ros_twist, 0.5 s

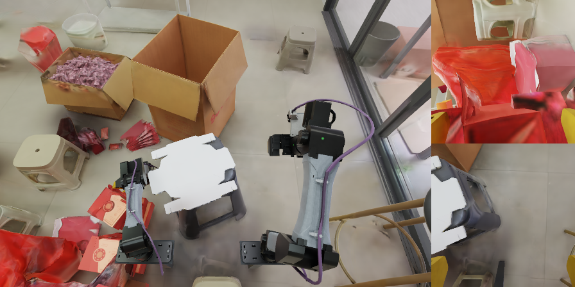R 271 -270 817, 49 1 -87, 1 -100 -1, 93. L 341 504 251, -30 94 -15, 3 -15 -99, 89. Camera -113 -43 1435, 54 1 -84, 1 -100 -1

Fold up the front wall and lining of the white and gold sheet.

right_twist: {linear: {x: 0.000, y: 0.000, z: 0.000}, angular: {x: 0.00, y: 0.00, z: 0.00}}
right_gripper: {position: 0.093}
left_twist: {linear: {x: 0.053, y: 0.018, z: 0.074}, angular: {x: -0.30, y: -0.11, z: 0.05}}
left_gripper: {position: 0.091}
